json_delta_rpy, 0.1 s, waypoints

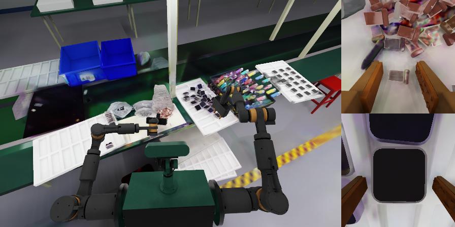R 625 -402 39, 1 1 -100, -92 -40 -2, 59. L 602 60 16, 58 -8 -81, -14 -99 0, 29. Camera -97 -4 1001, 62 -2 -79, -4 -100 0

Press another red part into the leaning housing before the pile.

{"right": {"position": {"x": 0.0, "y": 0.1, "z": 0.0}, "rotation": {"roll": 0.4, "pitch": -0.1, "yaw": 0.0}, "grip": 0.81}, "left": {"position": {"x": -0.1, "y": 0.2, "z": -0.4}, "rotation": {"roll": 0.1, "pitch": 0.1, "yaw": 0.0}, "grip": 0.40}}
